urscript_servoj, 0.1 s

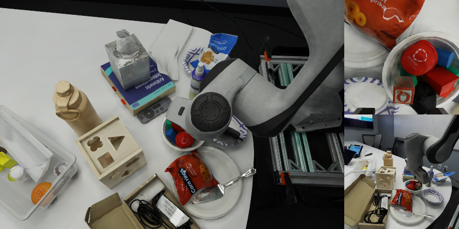R joints 12 4 14 -154 -29 144 28, 338 136 148, -5 -32 -94, 93 -37 8, 45. Camera 410 420 777, 2 -45 -89, -100 -5 1
servoj([0.2038, 0.0698, 0.2381, -2.6879, -0.5039, 2.5054, 0.4967])
rq_move(107)

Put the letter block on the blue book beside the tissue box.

servoj([0.1992, 0.1673, 0.2077, -2.6579, -0.6025, 2.5549, 0.5534])
rq_move(108)
